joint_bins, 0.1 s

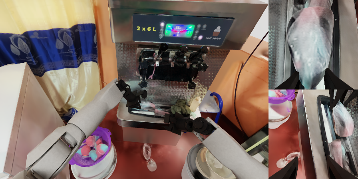R joints -8 -39 28 106 10 -20 41, 555 -112 70, 49 61 -63, 87 -26 42, 44. L joints 45 20 -49 -60 -9 11 71, 694 20 40, -1 -58 -82, -99 11 -7, 33. Torso joints -380. Base. Camera 157 60 712, 72 0 -70, 0 -100 1

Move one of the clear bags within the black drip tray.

122 132 135 123 132 124 130 126 127 131 130 125 130 128 131 81 128 128 128 127
